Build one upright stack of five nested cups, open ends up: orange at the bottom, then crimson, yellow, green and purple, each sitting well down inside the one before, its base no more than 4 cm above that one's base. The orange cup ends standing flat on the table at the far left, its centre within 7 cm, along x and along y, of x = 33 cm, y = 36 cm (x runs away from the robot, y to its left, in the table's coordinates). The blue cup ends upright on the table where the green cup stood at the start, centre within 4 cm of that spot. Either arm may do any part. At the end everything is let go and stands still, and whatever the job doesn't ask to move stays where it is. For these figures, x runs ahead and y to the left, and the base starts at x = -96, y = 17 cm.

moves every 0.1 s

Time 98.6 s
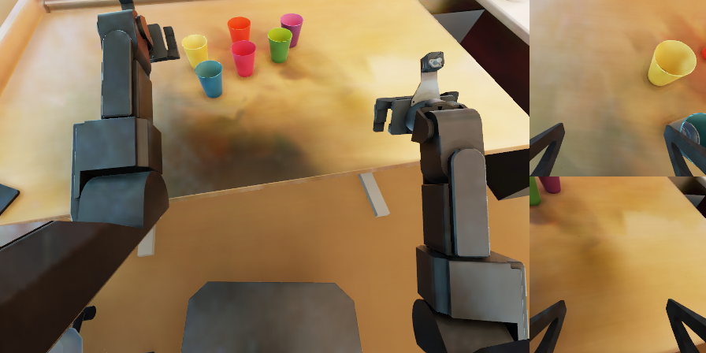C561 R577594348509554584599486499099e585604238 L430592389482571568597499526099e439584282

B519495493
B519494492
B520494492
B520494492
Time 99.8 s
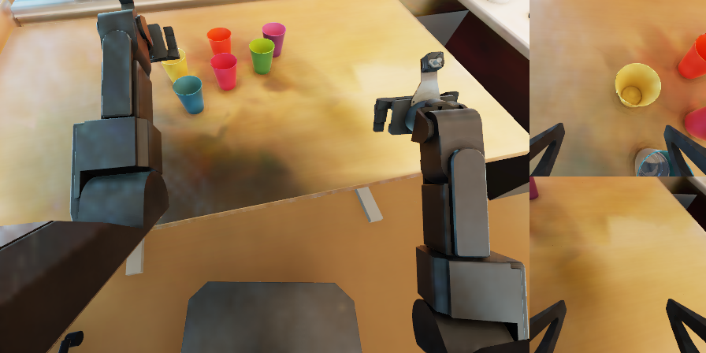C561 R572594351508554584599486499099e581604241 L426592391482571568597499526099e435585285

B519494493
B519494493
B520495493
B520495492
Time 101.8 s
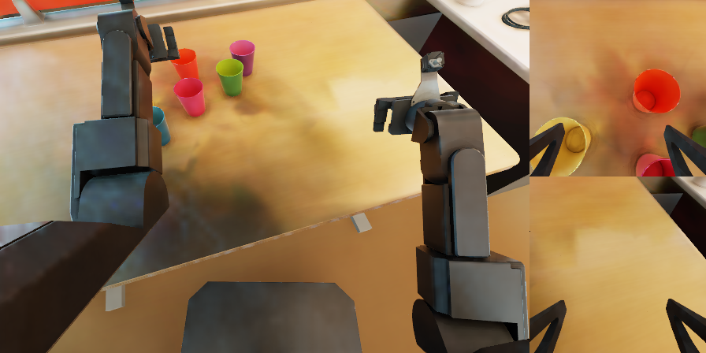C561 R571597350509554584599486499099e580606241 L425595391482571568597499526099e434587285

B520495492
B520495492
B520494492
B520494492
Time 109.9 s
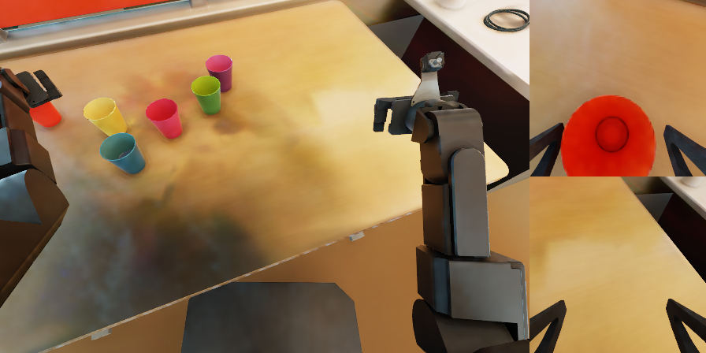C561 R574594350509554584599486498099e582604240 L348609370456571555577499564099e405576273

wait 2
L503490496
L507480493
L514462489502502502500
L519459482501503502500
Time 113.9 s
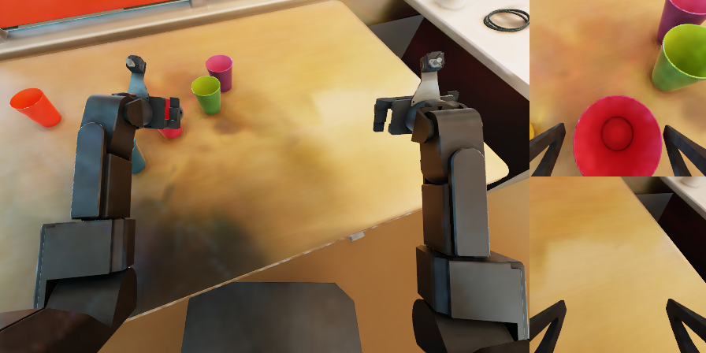C561 R574594350509554584599486498099e582604240 L435608359507570571600500491096e425600251

L502505500499500499490
L501504500499500499490
L501503500500500499490
L500501500500499500490
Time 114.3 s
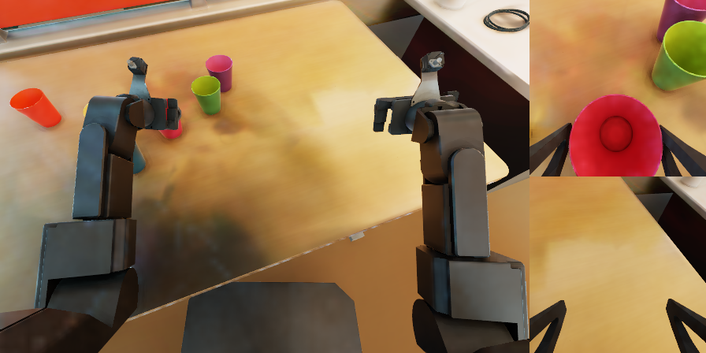C561 R574594350509554584599486498099e582604240 L436609359507570571600499491080e425600251

L500501500500499500490
L500500500500500500490
L499500500500500500490
L499500500500500500495
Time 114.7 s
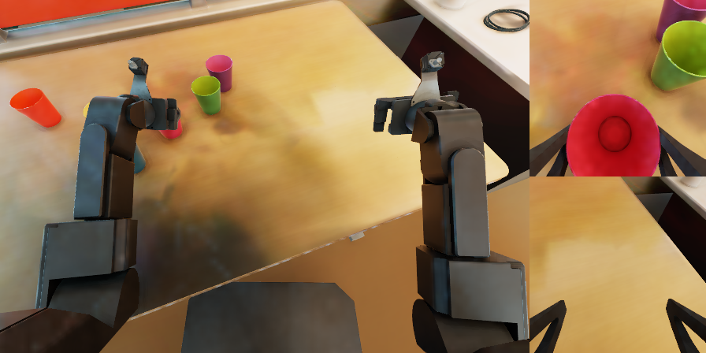C561 R574594350509554584599486498099e582604240 L436609359507570571600499491076e426600251

L499500500500500500495
L499500500500500500495
L499500500500500500505
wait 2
L499489500
L499478500
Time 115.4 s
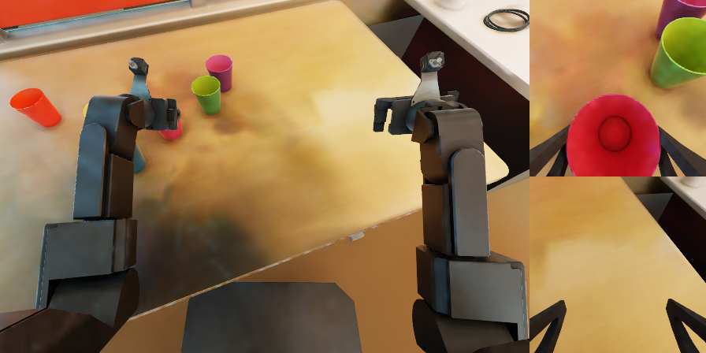C561 R574594350509554584599486498099e582604240 L436609358507572569600499490076e426600251

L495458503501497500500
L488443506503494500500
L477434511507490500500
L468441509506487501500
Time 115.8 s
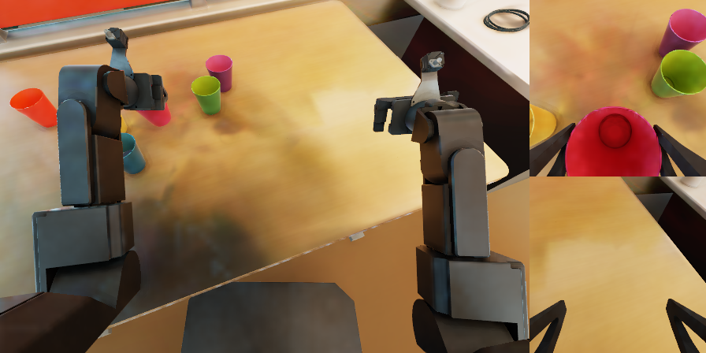C561 R574594350509554584599486498099e582604240 L433596359503573568600497498075e426598256

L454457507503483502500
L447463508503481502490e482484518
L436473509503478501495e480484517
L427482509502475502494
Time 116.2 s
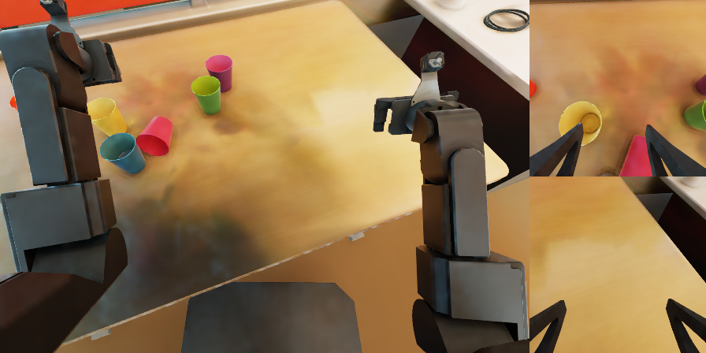C561 R574594350509554584599486498099e582604240 L409582361480571567596500529062e421593263

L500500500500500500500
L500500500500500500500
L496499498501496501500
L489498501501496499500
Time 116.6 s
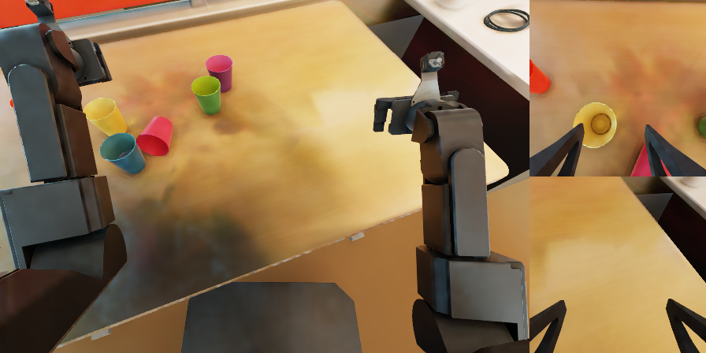C561 R574594350509554584599486498099e582604240 L407583361477572565594500534060e420593264

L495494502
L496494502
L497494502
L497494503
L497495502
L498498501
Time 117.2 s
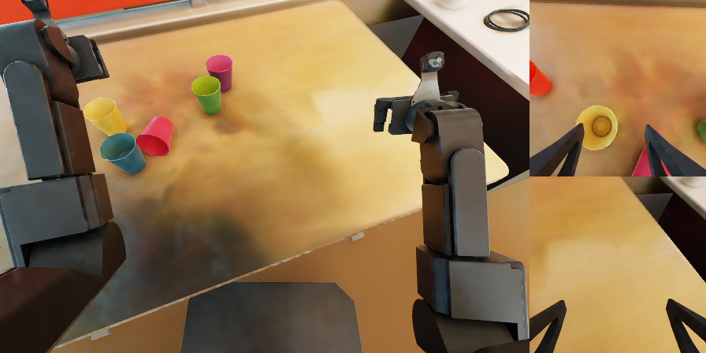C561 R574594350509554584599486498099e582604240 L406581361476571566594500534060e420592264

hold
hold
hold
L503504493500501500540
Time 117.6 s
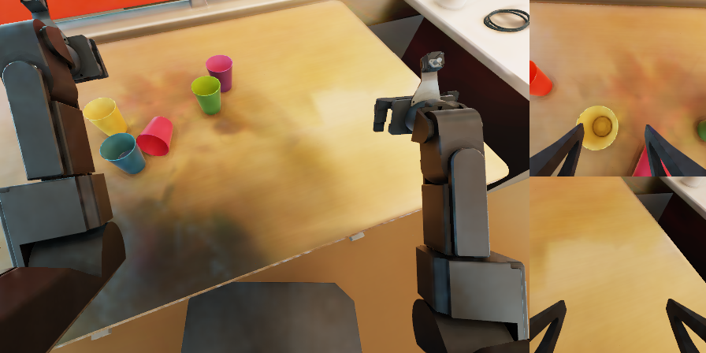C561 R574594350509554584599486498099e582604240 L406581361476571566594499534067e420593263

L506507486500502500540
L510514471500505501527
L515520459500507501507
L517523449500509501500
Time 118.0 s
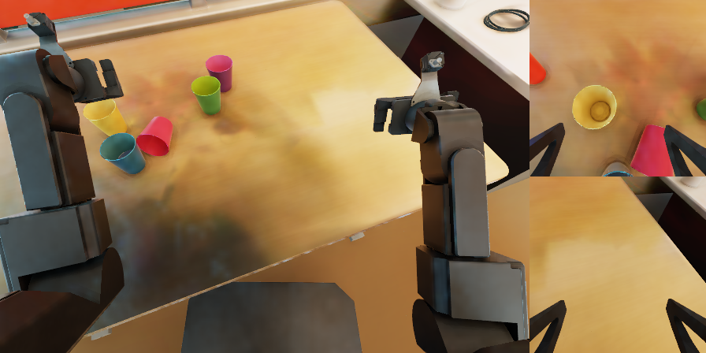C561 R574594350509554584599486498099e582604240 L409586353481572567596499529099e420596255

L518521448501510501500
L515517452502508502500e491508442
L513514458501507501500e490503448
L509509469500505503500
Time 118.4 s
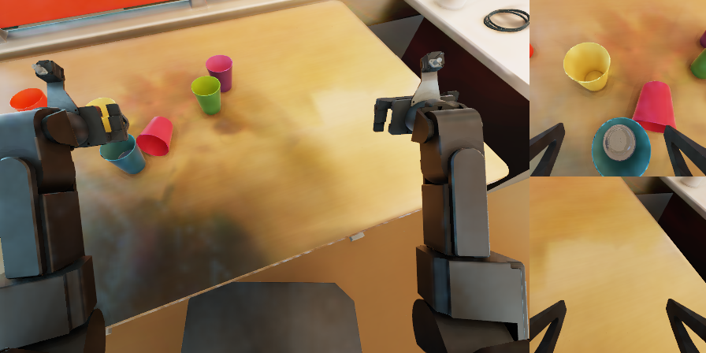C561 R574594350509554584599486498099e582604240 L414595334489571570599498517099e417600233

L510506479501503502500
L507503489
L504502493e498500492
L503501496e498499496
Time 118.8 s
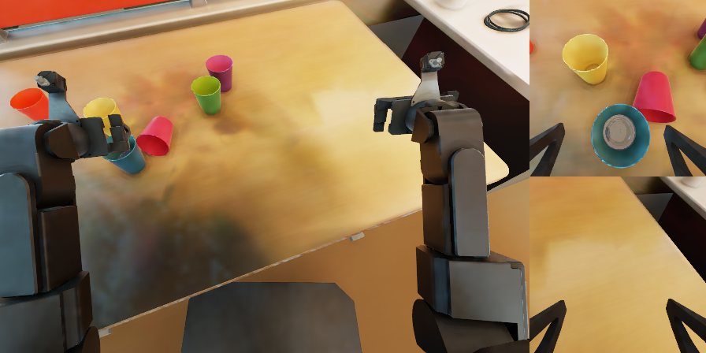C561 R574594350509554584599486498099e582604240 L415596331489570571599499516099e417600228

L504502496
L504502497
L505502497
L503501497
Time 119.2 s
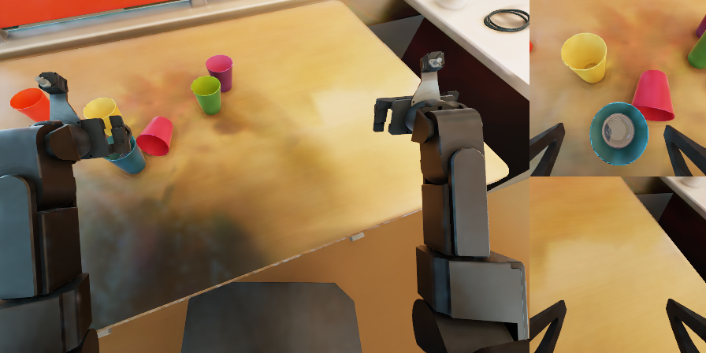C561 R574594350509554584599486498099e582604240 L416596330490570571599499515099e417600227

L502501498
hold
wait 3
L500509504
L501518507499500499500
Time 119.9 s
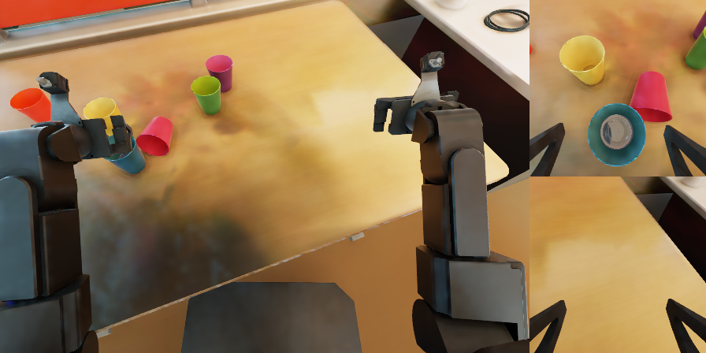C561 R574594350509554584599486498099e582604240 L417596331490568572599500514099e417600227

L501530505
L500538502497499499500
L502537499496499499500
L503531499497500499500
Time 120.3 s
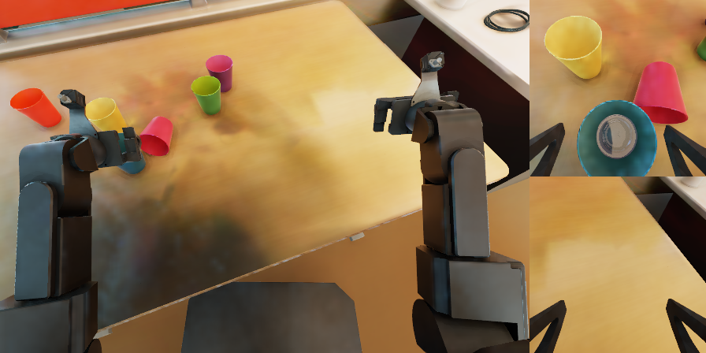C561 R574594350509554584599486498099e582604240 L417606332490569572599499515099e418601225

L501517500
L500511498
L501506500499500499495
L501505500499500499495
